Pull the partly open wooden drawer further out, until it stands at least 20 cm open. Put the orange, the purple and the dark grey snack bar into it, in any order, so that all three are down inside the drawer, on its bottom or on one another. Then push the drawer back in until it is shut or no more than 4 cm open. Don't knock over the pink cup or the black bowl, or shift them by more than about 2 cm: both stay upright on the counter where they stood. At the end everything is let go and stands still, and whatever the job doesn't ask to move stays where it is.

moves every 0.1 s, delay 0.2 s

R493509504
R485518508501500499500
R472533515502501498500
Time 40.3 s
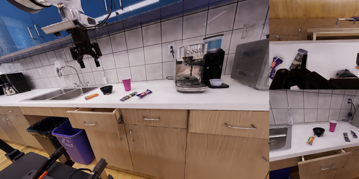C517 R445500361500599513403497524088e419401240

R461545521504501498500
R454554524504502498500
R452557525504502498500
R453557526504502498500
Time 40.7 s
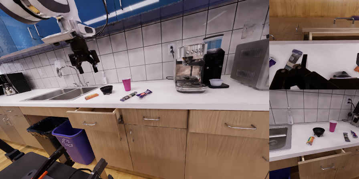C517 R439506364501599514403498523088e419401243

R455557527504502497500
R456556527504502497500
R455557527504502498500
R454557528504502498500
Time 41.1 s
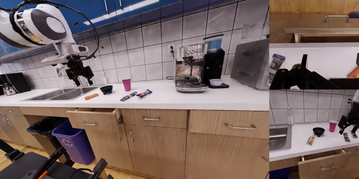C517 R423525371504598518403500523088e419401258

R453556530505502499500
R459557532504502500500
R464560532504502501500
R478554528502502501500
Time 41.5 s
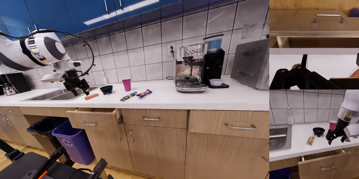C517 R410542377508597522403502524088e420404275

R488547524
R495530519
R498515516
R499504512
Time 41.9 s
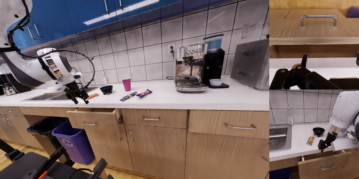C517 R403557381507597523403502524088e421411291

R499498509
R499496507
R499497506
R499498504
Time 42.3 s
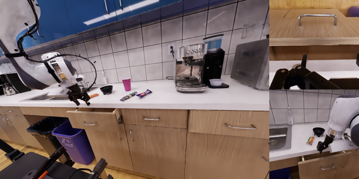C517 R403560384507597523403501525088e421414296

R499499502
hold
hold
hold
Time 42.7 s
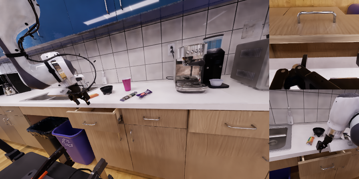C517 R402559385508597524403501525088e420414296

hold
R500509505
R500518509
R500529513
R500536514
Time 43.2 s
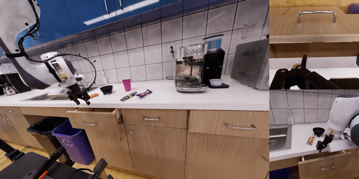C517 R403560385508597525403501525088e420414297

R500539514
R500539514
R500532512
R499524510
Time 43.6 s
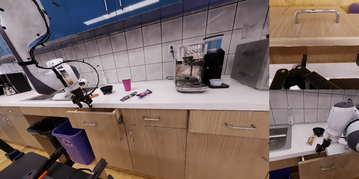C517 R403569388508597524403501525088e419420303

R499518509
R500513507
R499508502
R498505497
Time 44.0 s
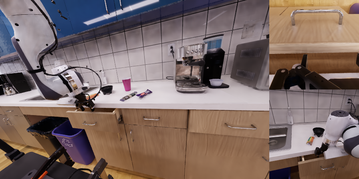C517 R403576390508597524403501525088e417425309

R497503492
R496501489
R496500486499501501500
R496500483
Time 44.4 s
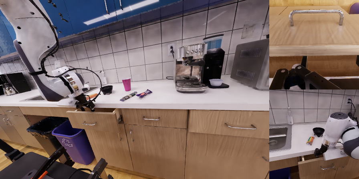C517 R403578390508597525403501525088e416426310

R495500475497500501500
R493500468496500501500
R489500455495500501500
R486500443494500501500
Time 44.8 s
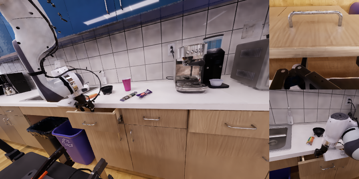C517 R402578389508597525403501526088e415426310

R483500432493500502500
R482499426492500502500
R482499423492500502500
R482498422492500502500
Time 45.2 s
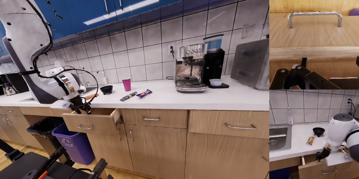C517 R400578382507597522403501526088e414424308

R483497423492500502500
R484496425492500502500
R485496430493500502500
R487496434494500502500
